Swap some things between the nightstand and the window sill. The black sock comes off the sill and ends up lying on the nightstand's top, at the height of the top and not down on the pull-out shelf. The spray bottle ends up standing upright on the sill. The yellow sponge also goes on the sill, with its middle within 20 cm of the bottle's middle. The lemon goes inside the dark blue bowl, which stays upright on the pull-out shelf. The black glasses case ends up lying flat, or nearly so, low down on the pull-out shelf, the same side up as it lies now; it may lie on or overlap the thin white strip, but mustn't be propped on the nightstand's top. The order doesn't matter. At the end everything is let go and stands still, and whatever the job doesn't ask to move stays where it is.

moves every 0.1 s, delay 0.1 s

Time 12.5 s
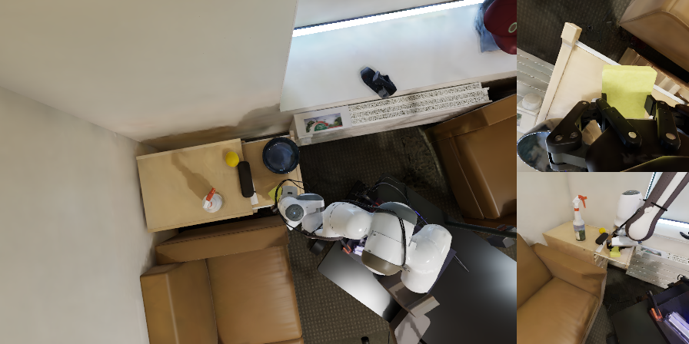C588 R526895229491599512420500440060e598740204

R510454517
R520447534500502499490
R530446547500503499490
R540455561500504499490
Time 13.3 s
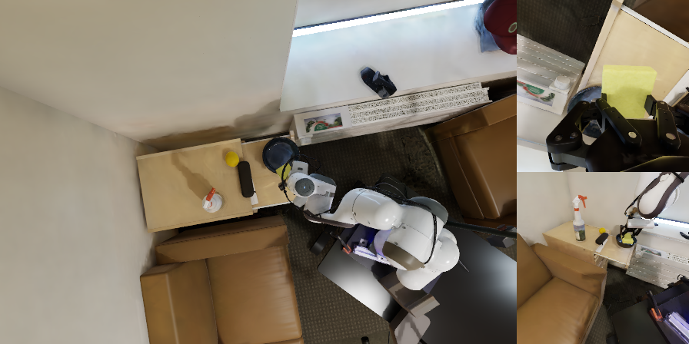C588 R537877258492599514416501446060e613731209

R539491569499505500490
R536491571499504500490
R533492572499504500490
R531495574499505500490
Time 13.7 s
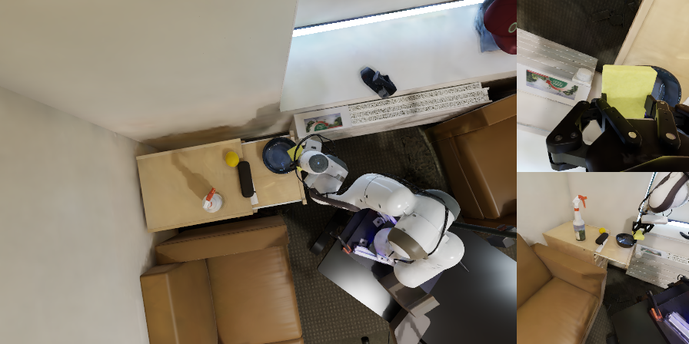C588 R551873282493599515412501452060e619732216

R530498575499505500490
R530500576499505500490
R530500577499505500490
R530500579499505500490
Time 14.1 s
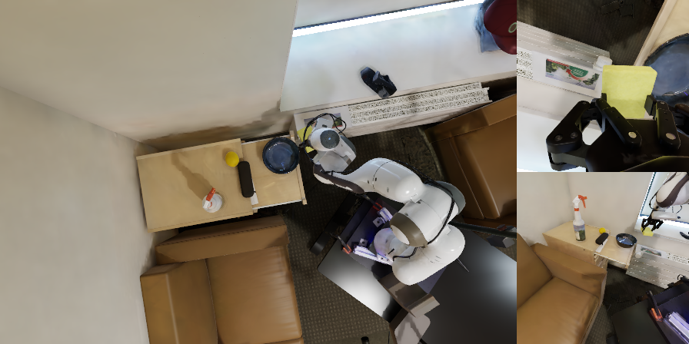C588 R561872301494599515410501457060e623734223

R531500580499505500490
R531500581500505500490
R532501582500505500490
R532502583500505500490
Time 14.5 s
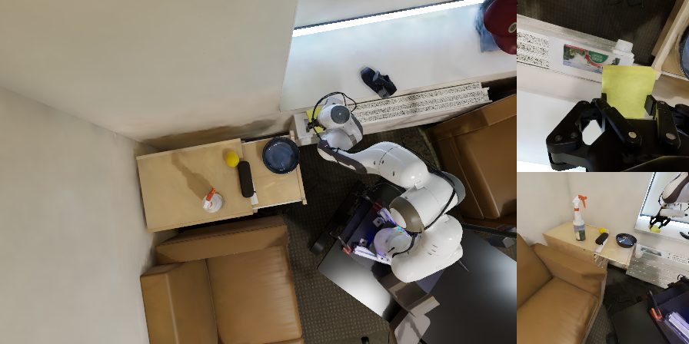C588 R571871323495599515407501462060e626740232

R532502584499505500490
R532506585499505500490
R532509586500505500490
R529518580500504500490
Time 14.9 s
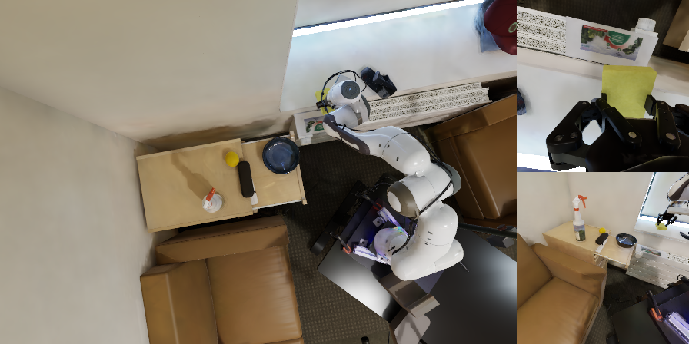C588 R582870348496599514405501468060e629752242

R526527574
R518536555
R511541540
R506536525
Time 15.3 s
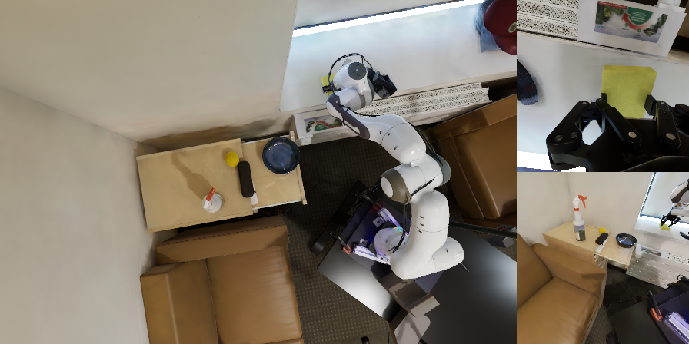C588 R588876363496599514405500470060e630765250

R504528516
R504514512
R504503511
R504498509
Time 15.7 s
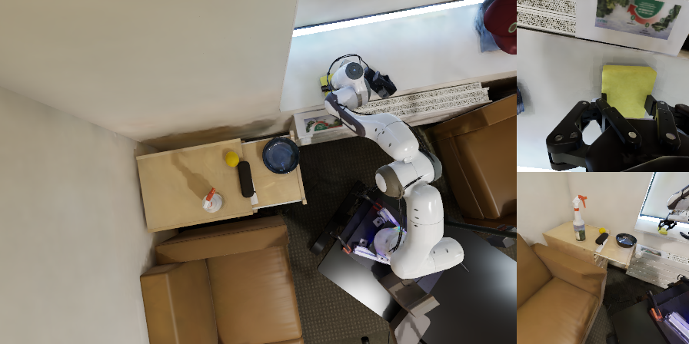C588 R588886366496599514405500470060e629775253

R505497507
R505498505
R505499505
R505500504
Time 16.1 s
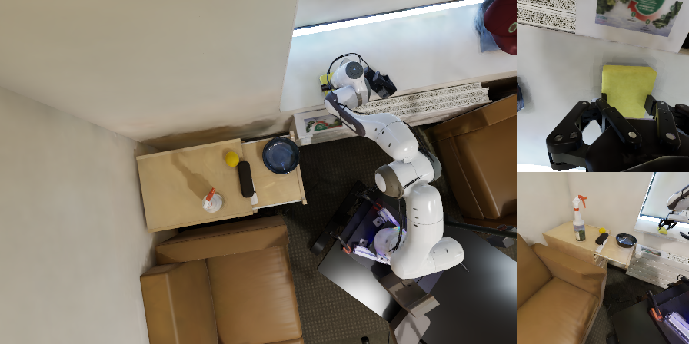C588 R588885367495599514405500470060e629776253

R505500503
R504501502
R503501501
hold
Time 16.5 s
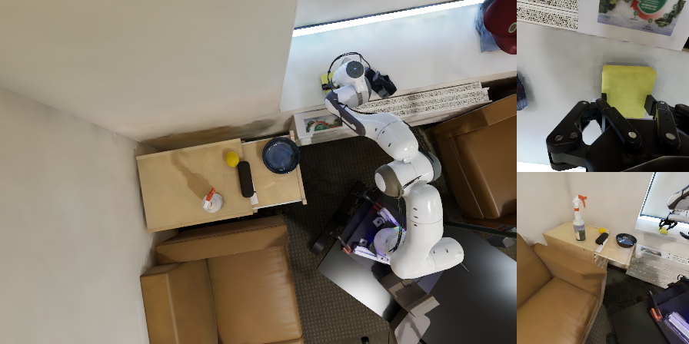C588 R589885368496599515405501470060e629776253

hold
hold
hold
R500499500500500500524
R500499500500500500524
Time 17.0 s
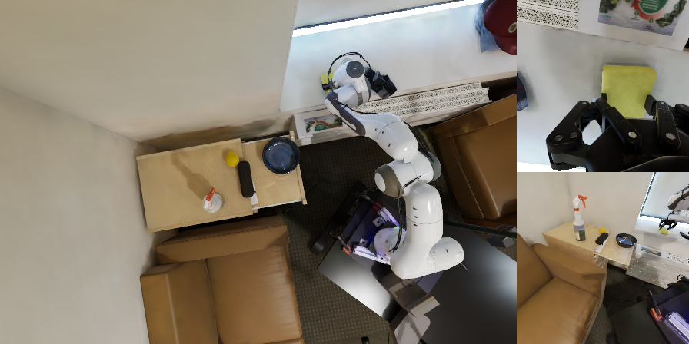C588 R589885368496599515405501470060e629777253

R500499500500500500524
R500500499500500500517
R500500499500500500508
hold
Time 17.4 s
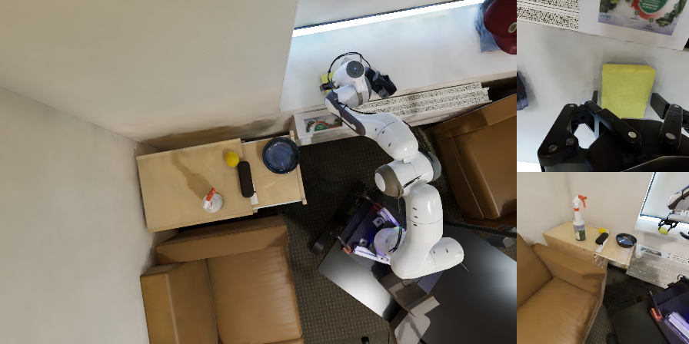C588 R589885368496599515405501470084e629776253

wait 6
R500492499
R501484498
R499469494
R497456490
R483455472
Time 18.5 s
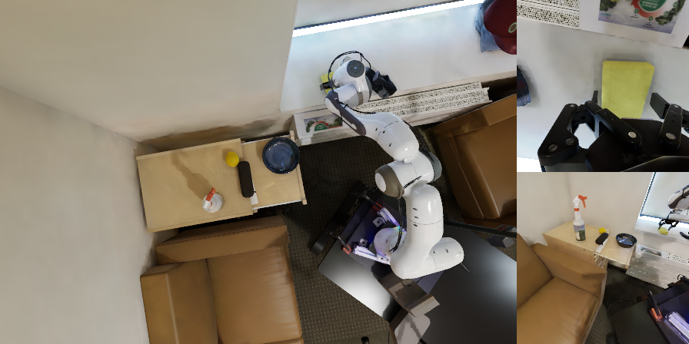C588 R589881369496599516405501470083e629773252

R468459454
R454471437497502500500
R446481427497504500500
R444489425497505500500
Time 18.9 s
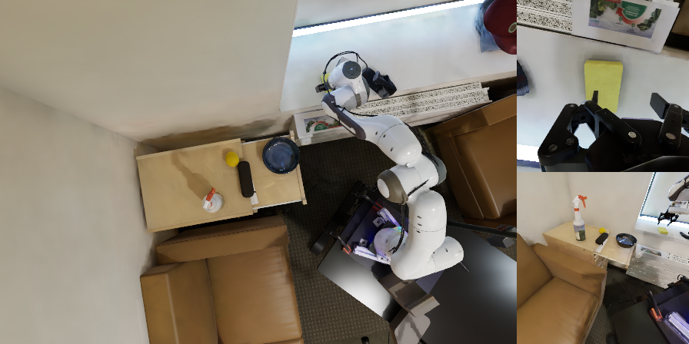C588 R577871358496599514405500469083e625763247

R447494426498505499500
R450496429498505499500
R452496432499506499500
R453495434500506499500
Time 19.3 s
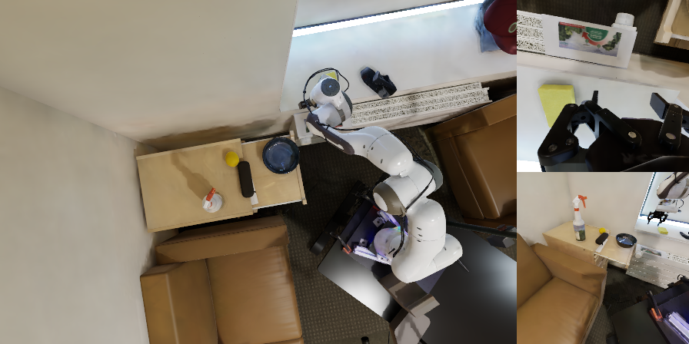C588 R558871337496599510404499471083e618755240

R452495436500506499500
R452495437500506499500
R452495438501506499500
R452495439501506498500
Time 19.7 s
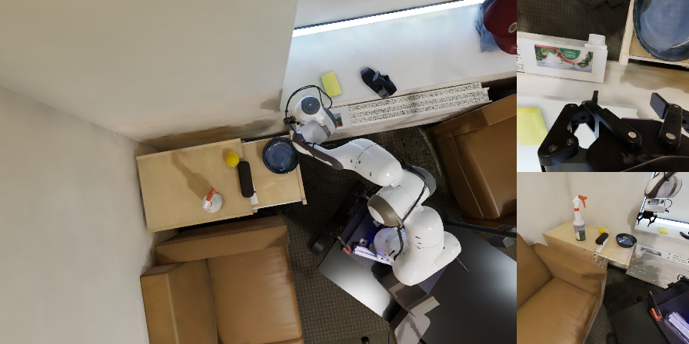C588 R540872318497600507403499474083e611752233

R452495440501505498500
R452495440500505498500
R452496441500505498500
R453496441500506498500
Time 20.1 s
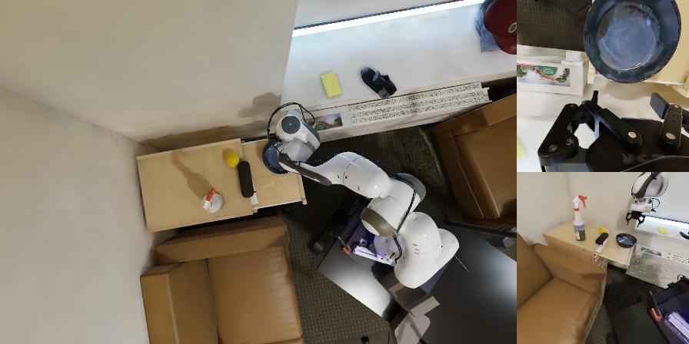C588 R523872300497600506403498476083e604751226

R451496442500506498500
R449496442499506498500
R446496444499506498500
R444498446499506498500
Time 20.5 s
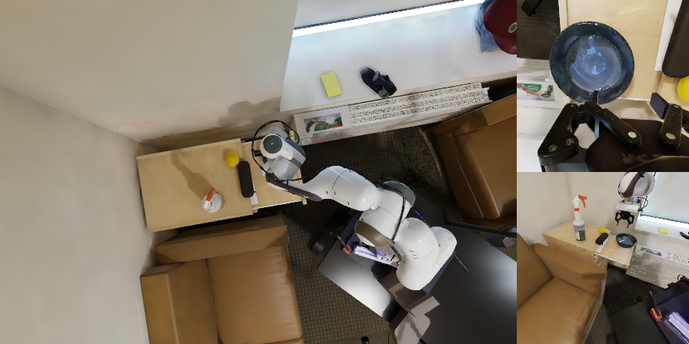C588 R508871280498600504402499479083e597752219

R441502447499506499500
R444505451499505499500
R447506456499505499500
R455506465499504500500
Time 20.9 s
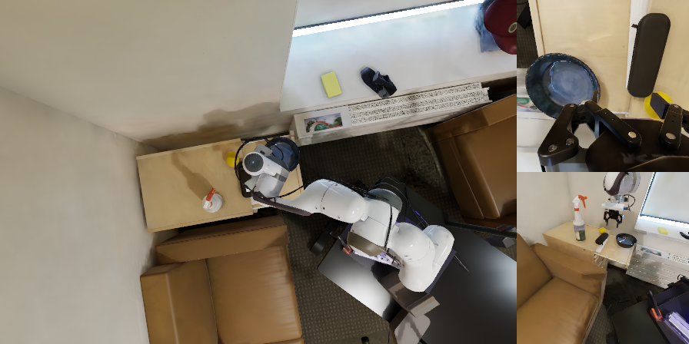C588 R494871265500600503402500481083e591755214

R461505472500504500500
R474504484500504500500
R483503493500504500500
R490502500500504500500
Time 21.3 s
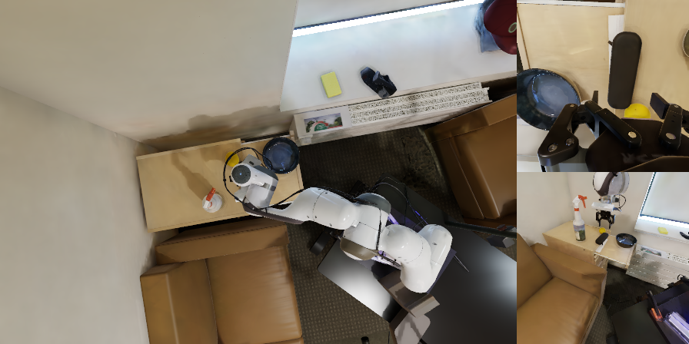C588 R484872256500600503402501482083e586760210

R494501502500503500500
R495500502500503500500
R496500501500503500500
R496501501
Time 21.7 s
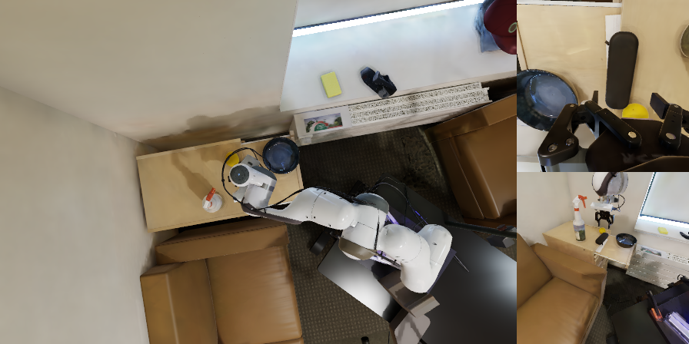C588 R483872256500600503402500483083e586761210

R497501500
R498501500
hold
hold
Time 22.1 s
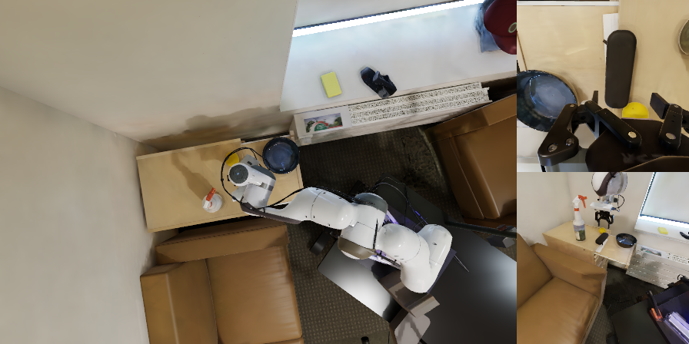C588 R483872257500600503401500485083e585762210

hold
hold
hold
hold
hold
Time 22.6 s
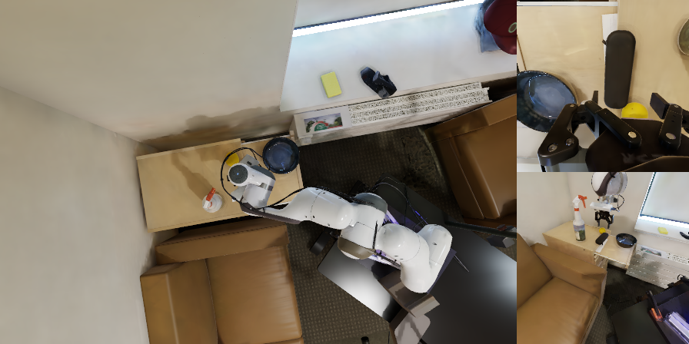C588 R482872256500600503401500485083e585763211

hold
R501512500
R501524500
R500539500
R498550501
R495553502
R493552504
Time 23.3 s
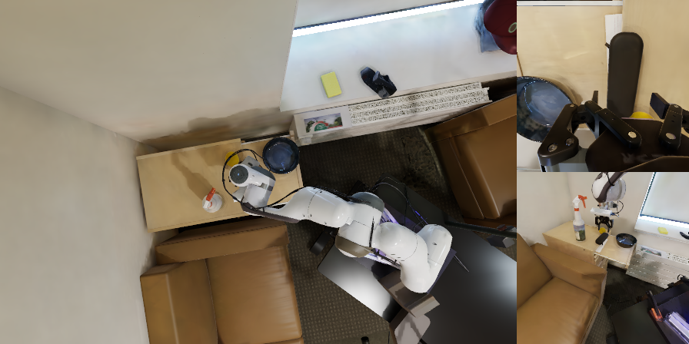C588 R484882255502600501401502485083e584767211

R492544505
R492537506502500502500
R492526506502500502500
R492519507502500502500
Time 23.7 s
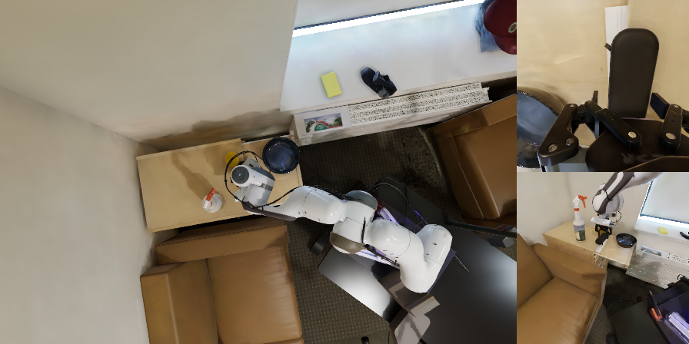C588 R484896255502600500401502485083e581776212

R492511506503499502500
R492506506503499502500
R493502505503499502500
R494500505503499502500
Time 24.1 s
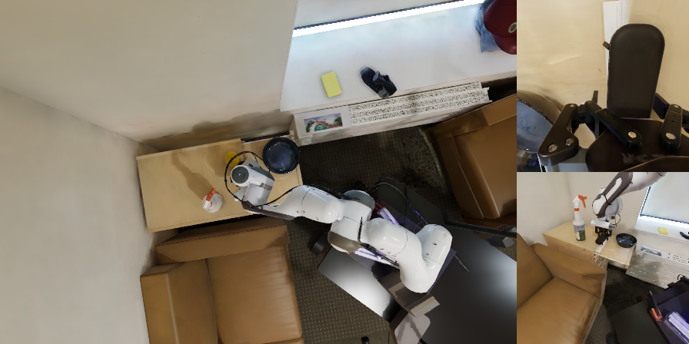C588 R483899255502600500401502485083e581779213

R495500505503499502500
R496500505502499502500
R497500505502499502460
R497500505502499502460
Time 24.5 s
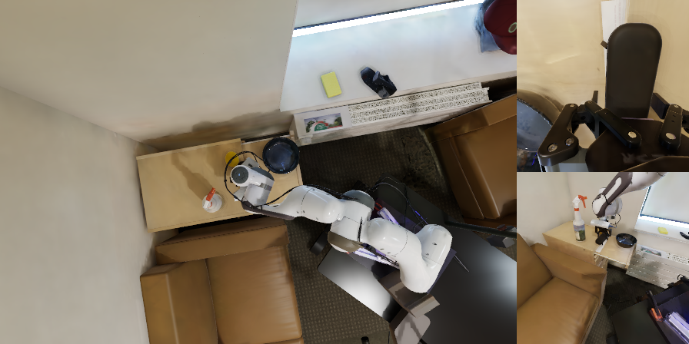C588 R483898255501600501401501485082e580779213

R497500505502499501460
R497500505502499501460
R498501504502499501460
R499501504502499501460
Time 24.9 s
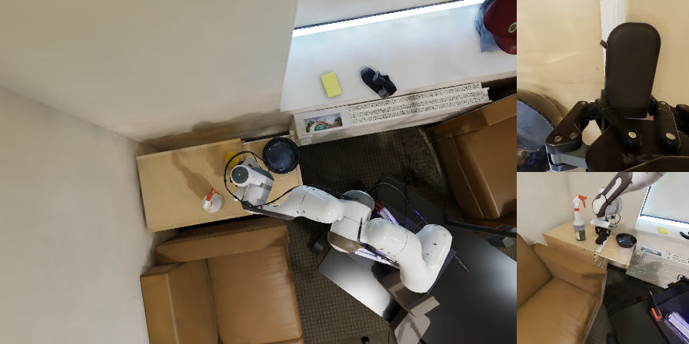C588 R482898256501600501401501485062e580779213

R500501503502499500460
R501501502
hold
hold
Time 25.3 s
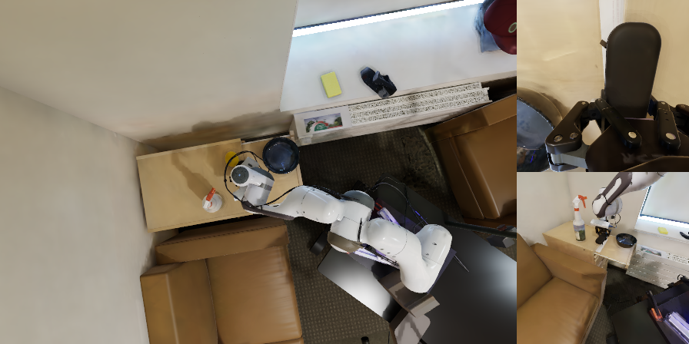C588 R482898256500600502401500485062e580779212

hold
R503496499
R504491498
R508481496
R512471493
R516463490
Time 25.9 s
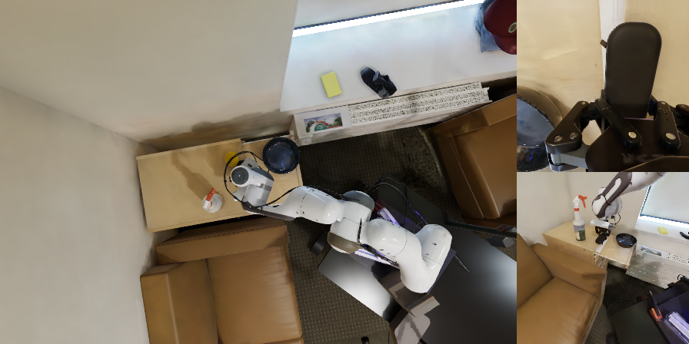C588 R482897257499600504401500484062e581777212

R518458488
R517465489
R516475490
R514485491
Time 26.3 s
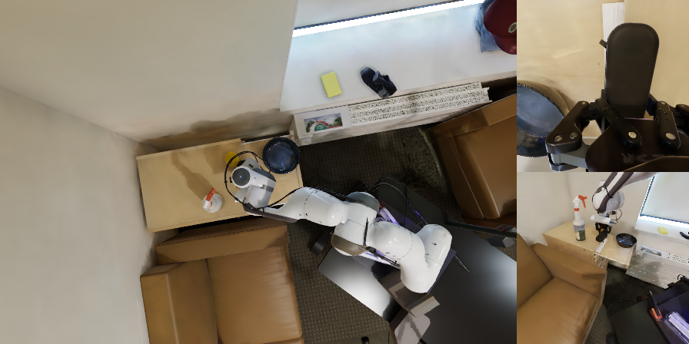C588 R483889256499600504401500484057e582771211

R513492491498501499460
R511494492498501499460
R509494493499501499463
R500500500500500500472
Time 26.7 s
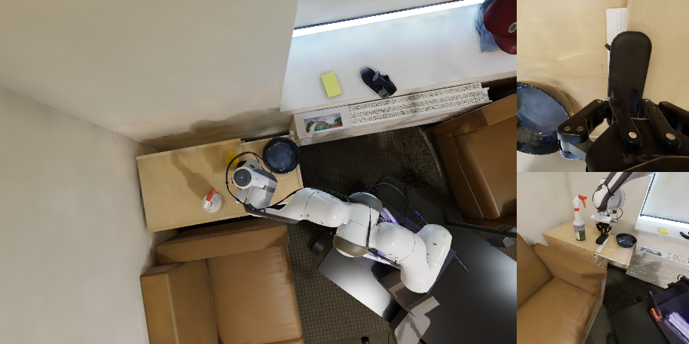C588 R485888255500600504401500483023e583768211

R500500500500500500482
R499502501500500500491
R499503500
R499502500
